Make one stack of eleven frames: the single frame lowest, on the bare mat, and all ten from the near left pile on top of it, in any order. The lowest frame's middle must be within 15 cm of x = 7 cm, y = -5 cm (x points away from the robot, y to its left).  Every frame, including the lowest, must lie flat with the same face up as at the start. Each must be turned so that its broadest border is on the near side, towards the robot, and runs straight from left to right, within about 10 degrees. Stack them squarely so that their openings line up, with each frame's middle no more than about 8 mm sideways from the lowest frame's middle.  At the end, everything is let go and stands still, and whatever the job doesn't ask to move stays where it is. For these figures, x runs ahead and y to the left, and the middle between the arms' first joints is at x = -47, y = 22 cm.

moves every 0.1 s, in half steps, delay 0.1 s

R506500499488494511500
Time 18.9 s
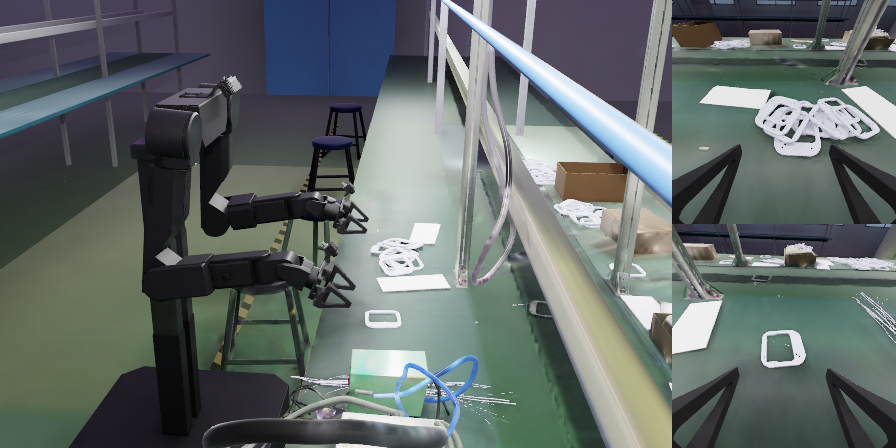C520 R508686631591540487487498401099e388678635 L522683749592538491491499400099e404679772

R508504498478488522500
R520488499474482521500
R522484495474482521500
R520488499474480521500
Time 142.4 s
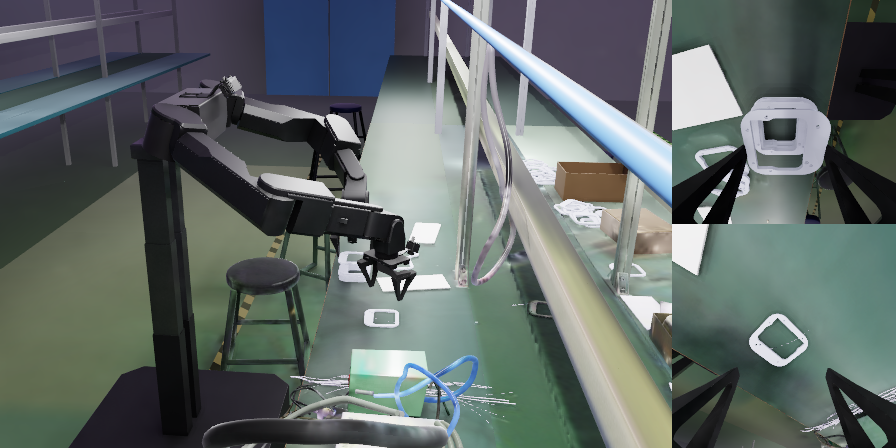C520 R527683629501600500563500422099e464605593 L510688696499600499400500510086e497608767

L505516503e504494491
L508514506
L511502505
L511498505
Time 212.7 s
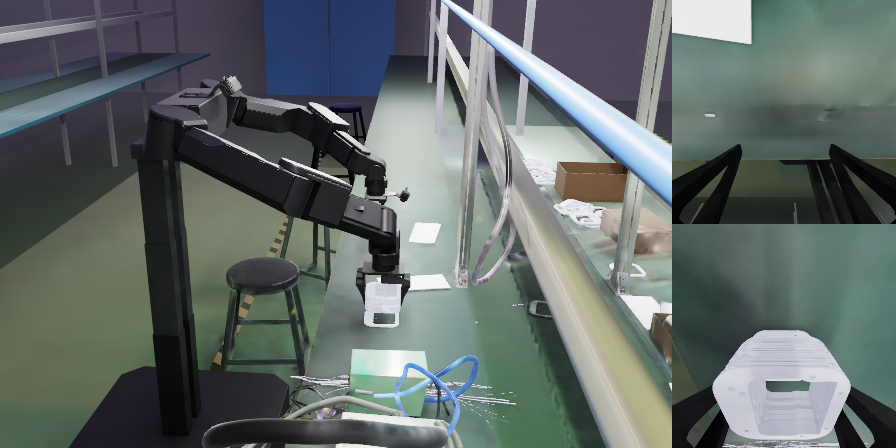C520 R526692632501600502600499491086e474599604 L528683753499600500489500401099e482605805

R497522491
R497520491
R493520496
R493518496
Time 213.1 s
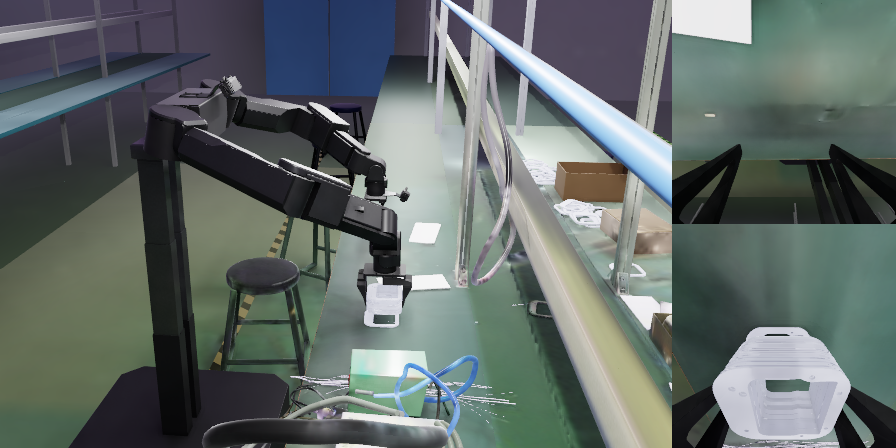C520 R527693631502600502599499490086e474599604 L528683753499600500489500401099e482605805

R492516497
R492516497
R494516498
R494514498
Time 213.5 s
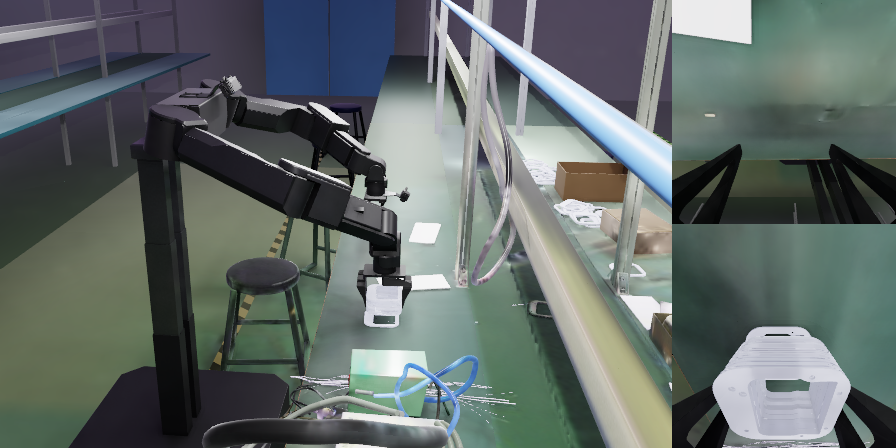C520 R527693631501600501599499490086e474599604 L528683753499600500489500401099e482605805

R497506498
hold
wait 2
R499506497
R499512494
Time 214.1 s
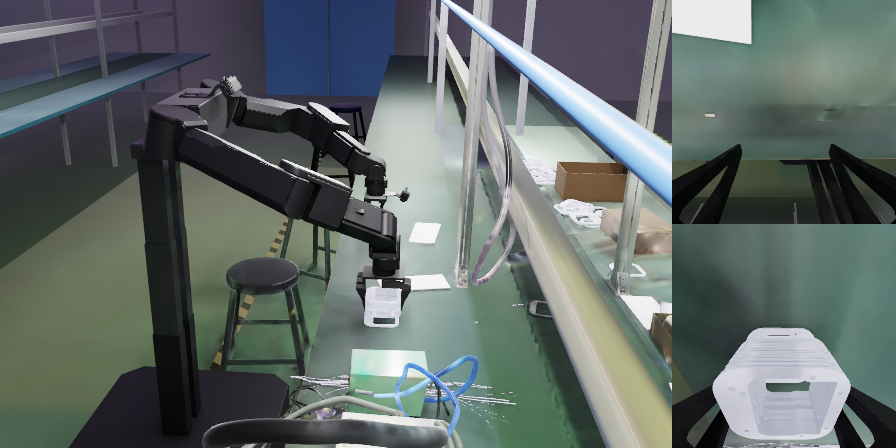C520 R526695630501600501600499490086e474600604 L528683753499600500489500401099e482605805

R497516493
R498512496
R500506500
R502500504
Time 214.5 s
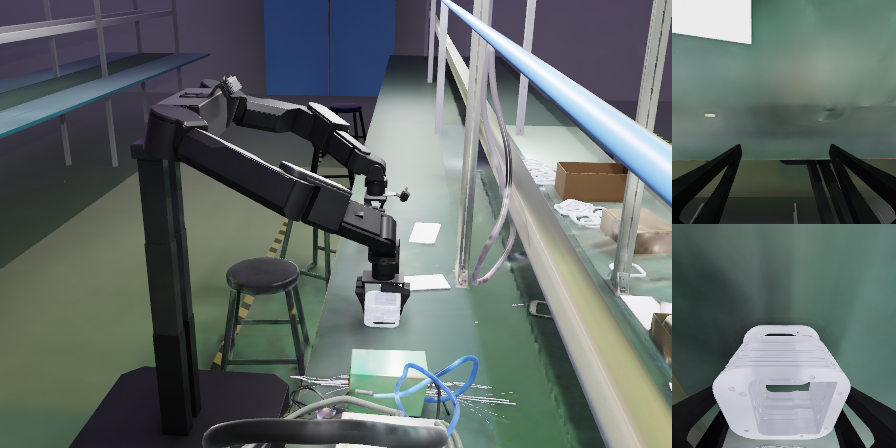C520 R526697629500600500599500490086e474601605 L528683753499600500489500401099e482605805

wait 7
R502502501
R501506503
R499506502
R497504501
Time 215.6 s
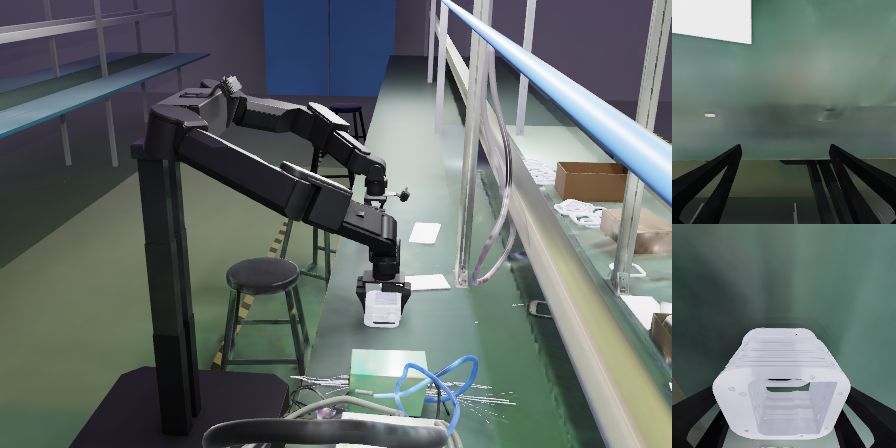C520 R526697630500600500600500490086e474601605 L528683753499600500489500401099e482605805

hold
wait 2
R501506498
R501514496
R499514497
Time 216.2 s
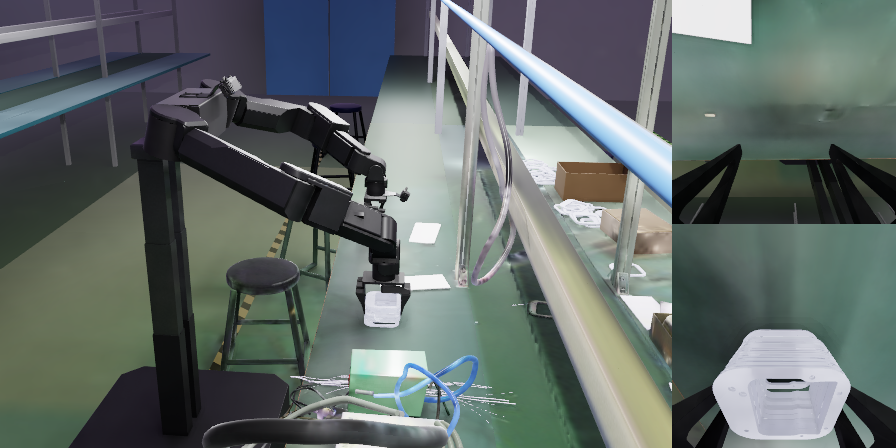C520 R526698630501600501600500490086e474602605 L528683753499600500489500401099e482605805

R498508499
hold
hold
hold
R501500498497500501515
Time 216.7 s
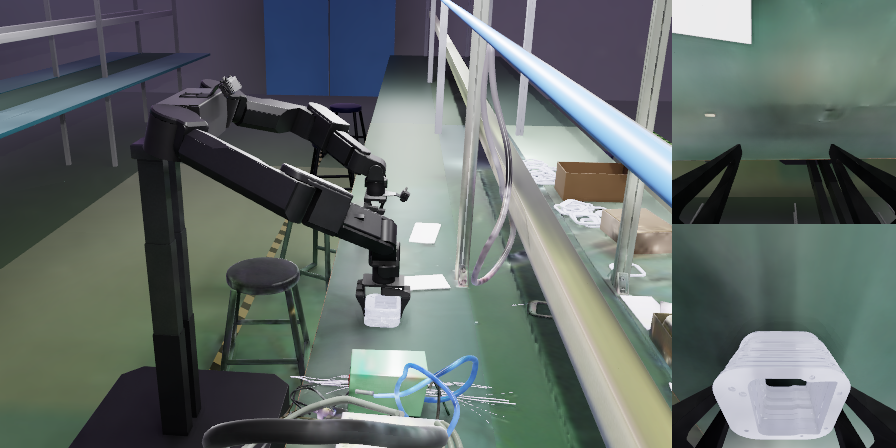C520 R526699630500600501600500490086e475603606 L528683753499600500489500401099e482605805

R501500498497500501515
R500500500500500500511
hold
hold
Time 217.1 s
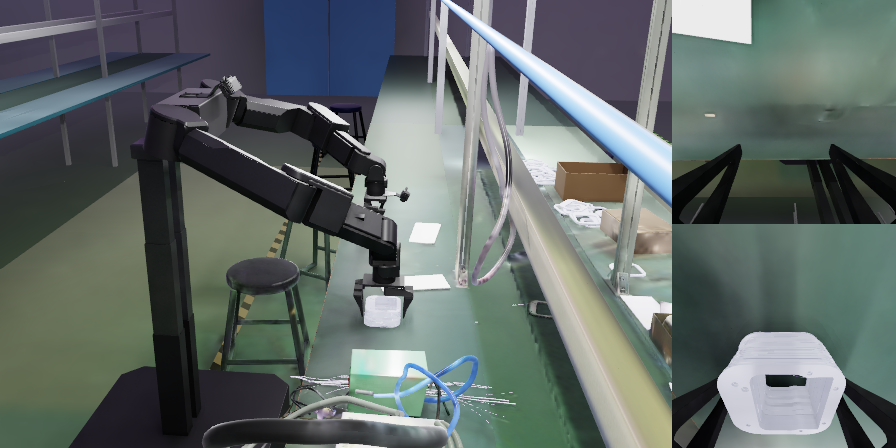C520 R526699630500600500600500490098e475603606 L528683753499600500489500401099e482605805

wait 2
R500496500
R503492499
R503488499
R504486501
R505476503
R506470502
R505466503
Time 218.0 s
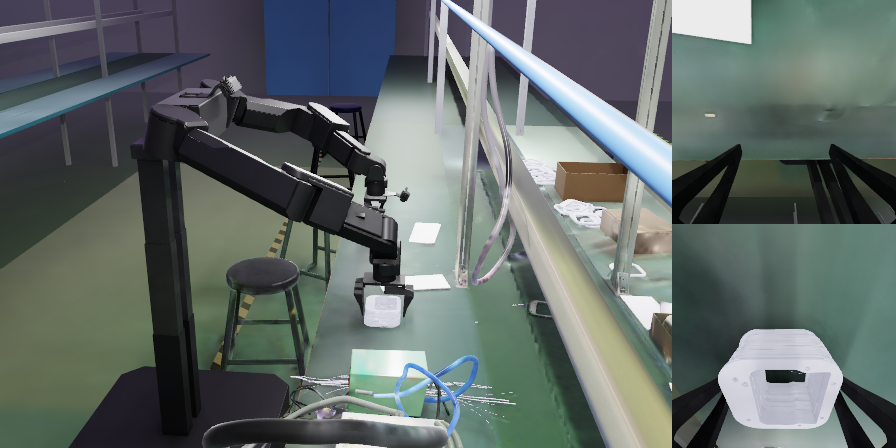C520 R527698630500600499599500490098e475602606 L528683753499600500489500401099e482605805

R502464501
R501462503
R502462504
R502458504
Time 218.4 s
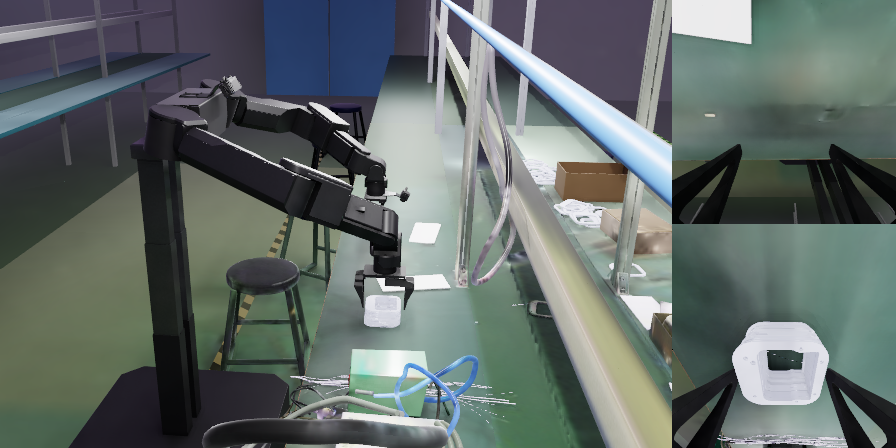C520 R527692629500600498599500490098e474599604 L528683753499600500489500401099e482605805

R502456504
R503446502
R502438504
R502456504
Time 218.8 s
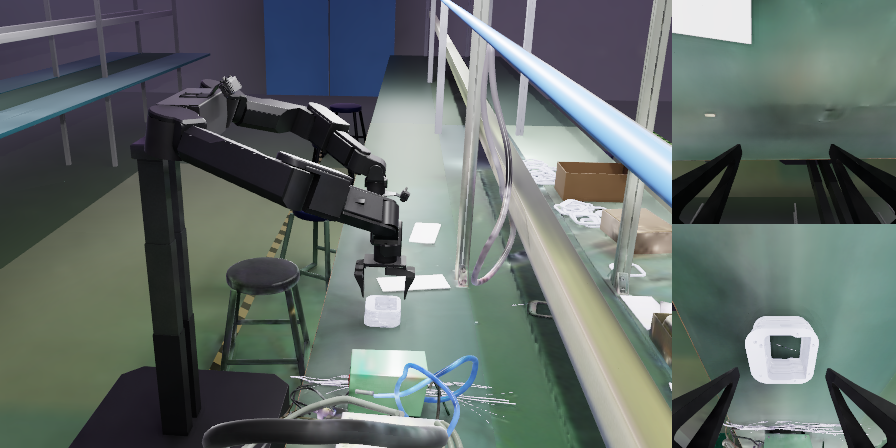C520 R527684629499600498599501490098e473594602 L528683753499600500489500401099e482605805

R502480504
R498494503
R498496503
R498498503
R498498503
R496498502
hold
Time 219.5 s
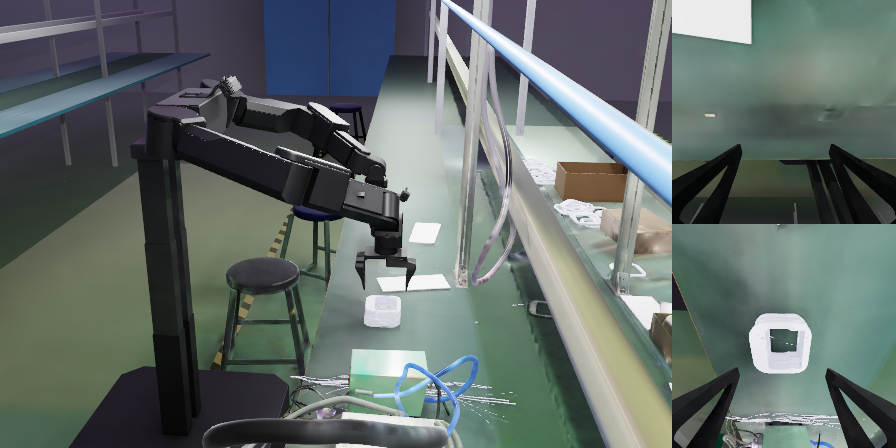C520 R527681629500600499600500490098e472592601 L528683753499600500489500401099e482605805

hold
hold
hold
hold
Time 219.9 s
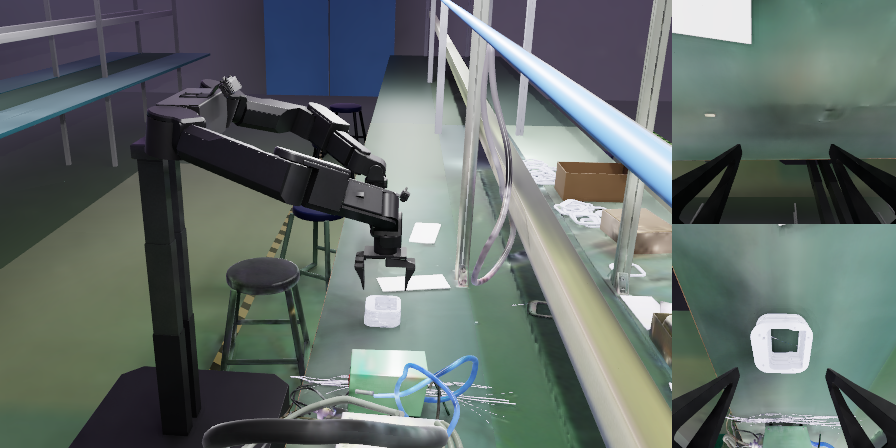C520 R527680629500600499600500490098e472592601 L528683753499600500489500401099e482605805

hold
hold
hold
hold
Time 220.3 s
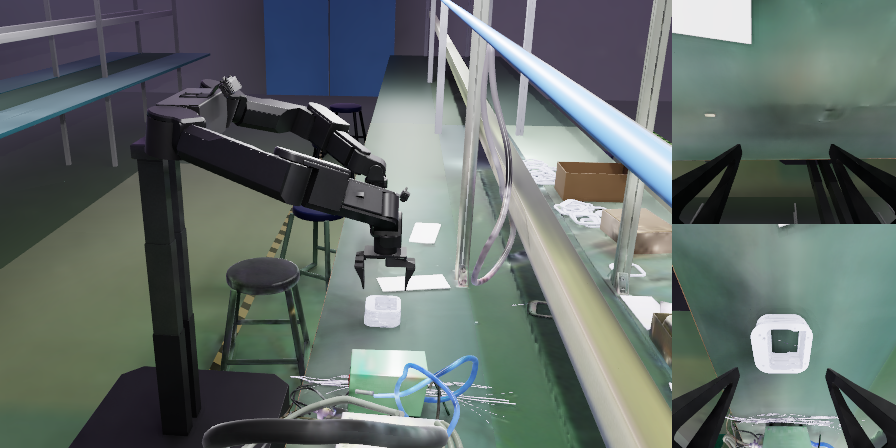C520 R527680630500600499600500490098e472592601 L528683753499600500489500401099e482605805

hold
hold
hold
hold
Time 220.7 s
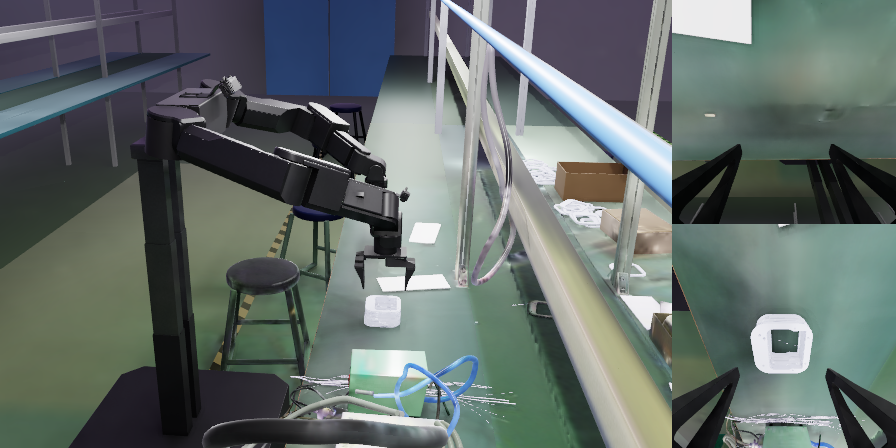C520 R527680630500600499600500490098e472592601 L528683753499600500489500401099e482605805

hold
hold
hold
hold
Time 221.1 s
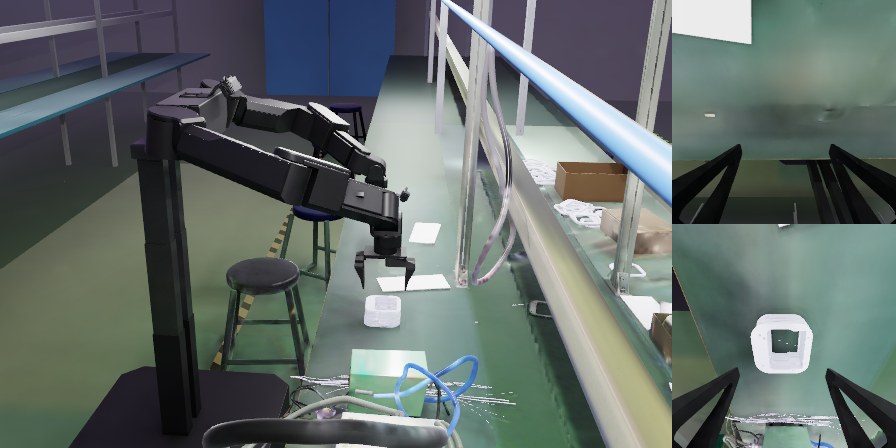C520 R527680630500600499600500490098e472592601 L528683753499600500489500401099e482605805

done
